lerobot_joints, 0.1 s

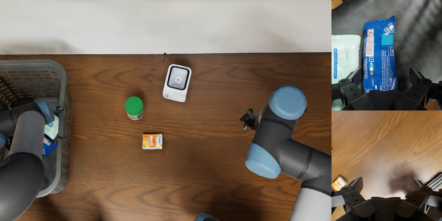R joints -205 -117 115 -88 -91 17, 328 -260 349, 0 -2 -100, -67 -74 2, 85. L joints -161 -67 113 -121 -98 144, 408 501 50, -21 -21 -96, -83 56 5, 85. Camera 44 9 1412, 32 0 -95, -1 -100 0
{"right_j1.pos": -204.7, "right_j2.pos": -116.7, "right_j3.pos": 115.0, "right_j4.pos": -88.4, "right_j5.pos": -91.0, "right_j6.pos": 17.3, "right_grip.pos": 100, "left_j1.pos": -160.6, "left_j2.pos": -67.2, "left_j3.pos": 113.4, "left_j4.pos": -120.6, "left_j5.pos": -97.7, "left_j6.pos": 144.2, "left_grip.pos": 100}

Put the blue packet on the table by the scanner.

{"right_j1.pos": -204.7, "right_j2.pos": -116.7, "right_j3.pos": 115.0, "right_j4.pos": -88.4, "right_j5.pos": -91.0, "right_j6.pos": 17.3, "right_grip.pos": 100, "left_j1.pos": -160.9, "left_j2.pos": -66.8, "left_j3.pos": 113.1, "left_j4.pos": -121.2, "left_j5.pos": -98.7, "left_j6.pos": 144.2, "left_grip.pos": 100}
